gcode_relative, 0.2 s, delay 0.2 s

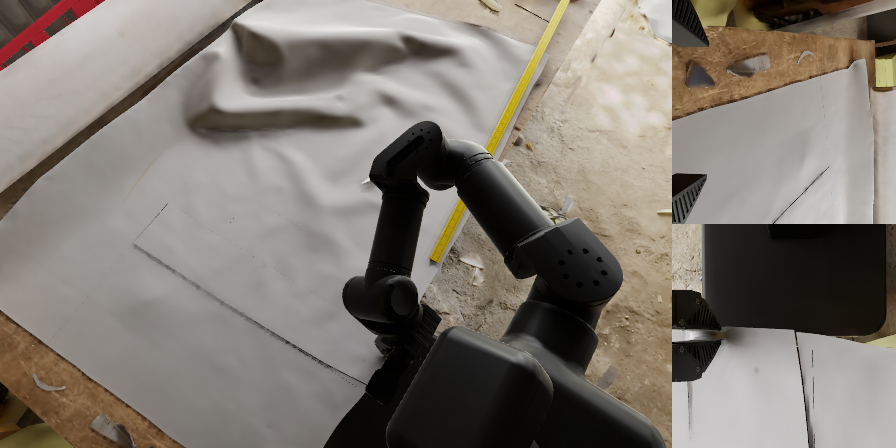R 144 -98 26, 0 4 -100, 100 1 0, 9. L 370 335 127, 78 -23 -59, -26 -97 3, 108. Camera 190 51 1034, 21 -31 -93, -84 -55 0

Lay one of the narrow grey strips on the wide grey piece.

T1 G91 G1 X0.0 Y0.0 Z1.3 A0.2 B0.2 C0.1 S0.0
